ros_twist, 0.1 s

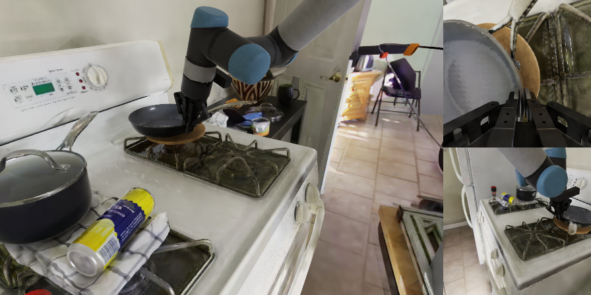R 692 -13 87, 32 -6 -94, -93 17 -33, 6. Camera 247 543 379, 46 -76 -45, -86 -52 0

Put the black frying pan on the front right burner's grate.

twist: {linear: {x: -0.005, y: 0.000, z: 0.012}, angular: {x: 0.00, y: 0.00, z: 0.00}}
gripper: {position: 0.000}
